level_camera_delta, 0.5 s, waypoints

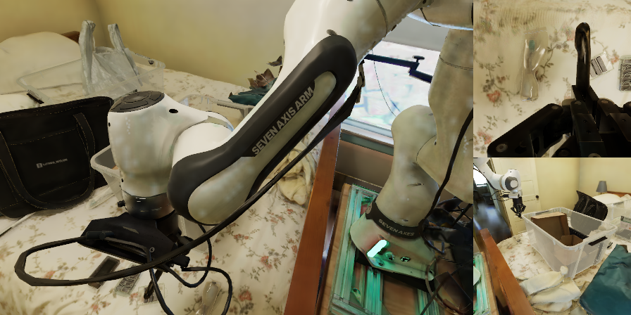R -121 486 263, 0 100 -9, -96 2 27, 8. Camera 716, 3 62 79, 100 -5 0

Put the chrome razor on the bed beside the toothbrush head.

R499647507501515502492
